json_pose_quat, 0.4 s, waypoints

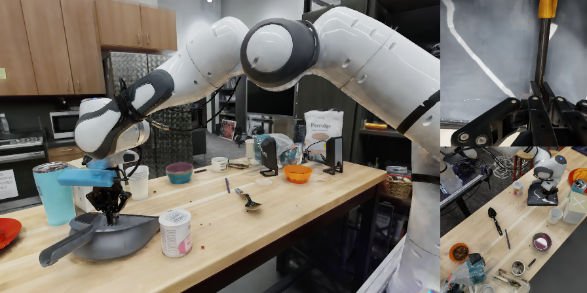R 635 403 27, -3 2 -100, 74 68 -1, 9. Camera -27 520 385, 76 -60 -24, -63 -78 -2
{"arm": {"position": [0.635, 0.403, 0.027], "rotation": [0.018, -0.402, -0.916, -0.003], "gripper": 0.009}}

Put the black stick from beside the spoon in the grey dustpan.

{"arm": {"position": [0.632, 0.407, 0.023], "rotation": [0.028, -0.401, -0.915, -0.011], "gripper": 0.028}}
